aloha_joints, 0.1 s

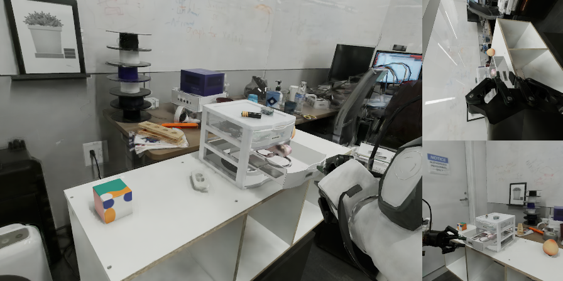R joints 2 18 25 -152 -110 100 76, 483 7 97, 72 -65 -23, -17 16 -97, 32. Camera 278 504 365, 70 -59 -40, -61 -79 9
[0.036, 0.317, 0.437, -2.652, -1.929, 1.742, 1.322, 0.37]

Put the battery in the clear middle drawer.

[-0.013, 0.004, 0.466, -2.693, -1.753, 2.088, 1.087, 0.39]
